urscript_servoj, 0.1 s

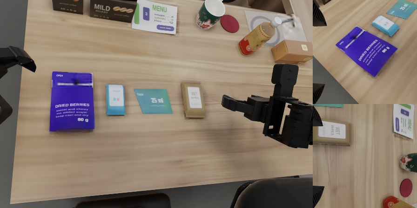R joints -20 -84 25 -146 -129 26 -68, 373 -250 142, 57 1 -82, 0 -100 -1, 94. L joints -83 90 -82 -106 -1 -36 -63, 391 338 163, 21 -36 -91, -57 71 -41, 94. Camera 151 201 724, 31 -30 -90, -9 -95 29
servoj([-0.3445, -1.4664, 0.4366, -2.5407, -2.2573, 0.4506, -1.1815]) # right
rq_move(0) # right
servoj([-1.4487, 1.5754, -1.4297, -1.8579, -0.0113, -0.6365, -1.1053]) # left
rq_move(0) # left

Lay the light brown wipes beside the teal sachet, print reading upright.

servoj([-0.3365, -1.5004, 0.4234, -2.5521, -2.2656, 0.4390, -1.1673]) # right
rq_move(1) # left
